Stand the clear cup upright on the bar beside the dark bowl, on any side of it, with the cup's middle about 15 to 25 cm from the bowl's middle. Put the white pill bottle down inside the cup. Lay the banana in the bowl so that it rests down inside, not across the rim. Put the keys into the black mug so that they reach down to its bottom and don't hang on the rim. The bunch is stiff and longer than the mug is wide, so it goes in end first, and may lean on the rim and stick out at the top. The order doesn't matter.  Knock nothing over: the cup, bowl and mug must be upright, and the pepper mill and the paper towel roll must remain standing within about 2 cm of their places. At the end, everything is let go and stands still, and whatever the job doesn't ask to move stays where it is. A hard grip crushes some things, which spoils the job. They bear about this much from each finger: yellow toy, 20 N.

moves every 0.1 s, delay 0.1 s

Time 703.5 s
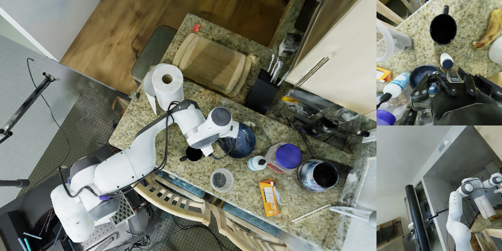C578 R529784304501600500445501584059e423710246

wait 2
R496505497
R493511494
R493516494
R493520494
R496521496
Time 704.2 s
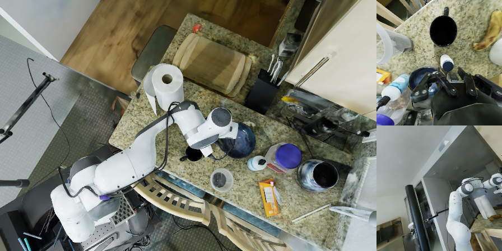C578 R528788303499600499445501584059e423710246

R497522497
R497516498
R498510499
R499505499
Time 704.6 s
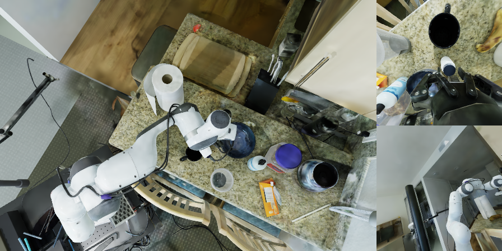C578 R528793303499600498446501584059e423710246

R499502500
hold
hold
R498501499501499499460
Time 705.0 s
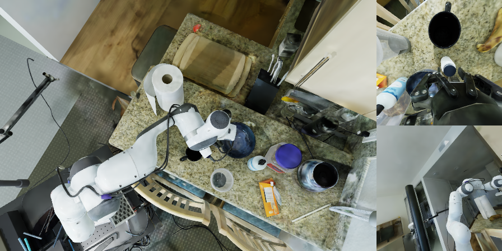C578 R528793303500600499446501584059e423710246

R497500499501499499460
R498500499501499500460
R499499500501499500460
R499500501500499500461
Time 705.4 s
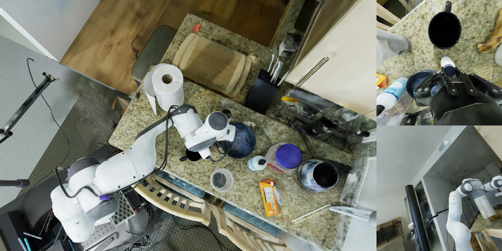C578 R527793302501600500445501584039e422709245

R500500501500500500461
R501500501500500500461
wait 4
R501480501500499500490
R501461501500498500490
R501437499500496501490
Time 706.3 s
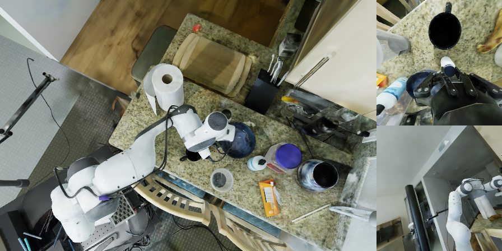C578 R527791303501600500445501583039e421708245

R500420497500494501490
R503413487500493501490
R506415476500493501490
R511424460499493502490
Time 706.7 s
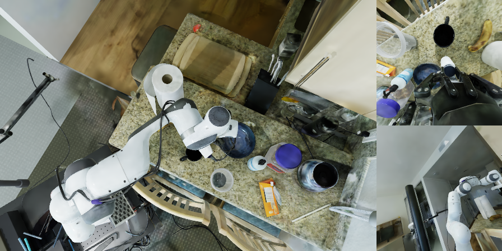C578 R527767301502600501439501579039e420707243

R516434449499493502490
R519447439499493502490
R521456433500492502490
R522469429500492502490
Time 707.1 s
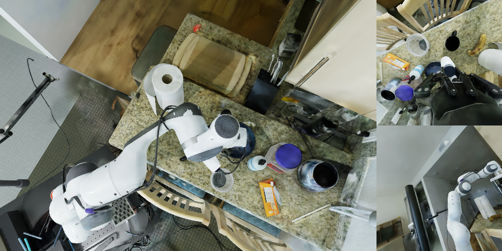C578 R531748284502600500434502575039e422707239

R523478427500492502490
R522492429501492502490
R521503432501492502490
R516514451502494503490
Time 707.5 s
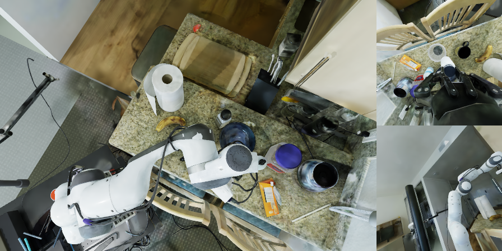C578 R537742260502600498428503569039e424707233

R510521470502495503490
R506519489502497502490
R504513501502498501490
R502507505
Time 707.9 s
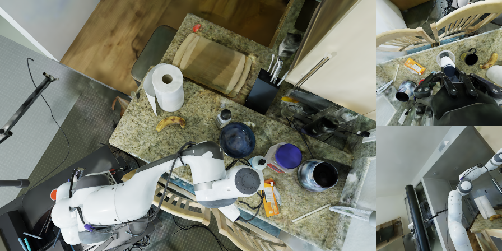C578 R539747251500600498426501567039e425707230

R502503505
R502502505
R502502505
R501502504
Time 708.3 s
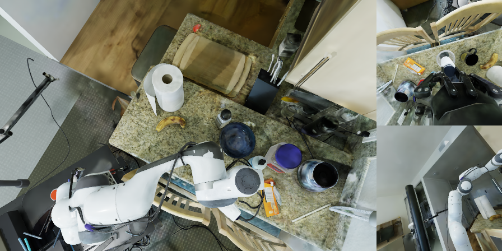C578 R539747251500600499425501567039e425707230

R501502503
hold
hold
hold
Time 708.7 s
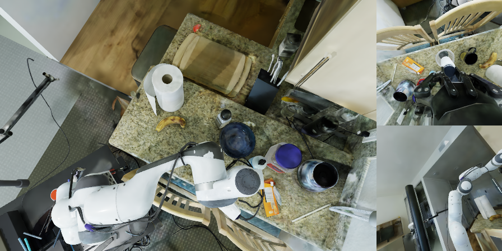C578 R539748252500600500425500566039e425707230

hold
R500513498
R499526498
R497541498
R494549498
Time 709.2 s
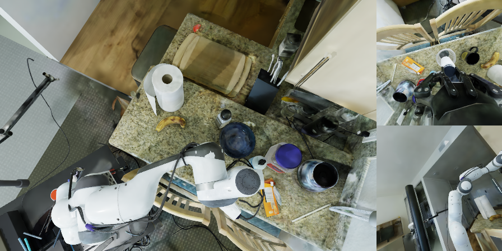C578 R541754252501600500425500567039e425707230

R491551498
R489550497
R488544497
R488538498
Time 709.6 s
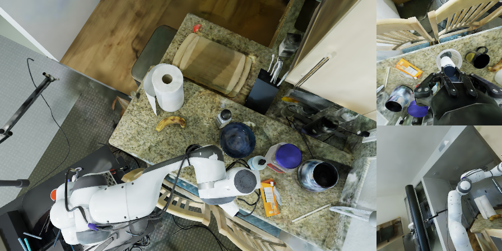C578 R542770252500600500426500567039e423706230

R488529498
R489523499
R490517499
R491513499
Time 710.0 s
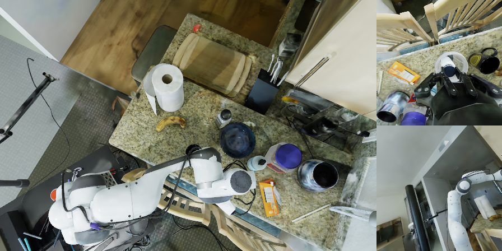C578 R541781252500600500426500567039e423705230

R492509499
R492506499
R493504499
R493503500
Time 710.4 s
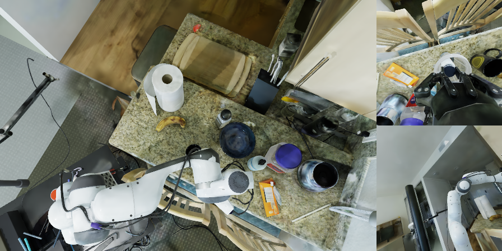C578 R540785252500600500426500567039e422705230

R494500500
R494500500
R494500500
R494500500
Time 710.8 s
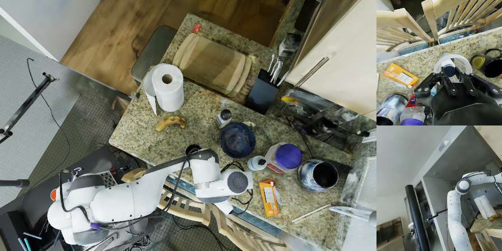C578 R540785252500600500426500567039e422705230

R494500500
R494500500
R495500500500499500514
R495500500500500500511
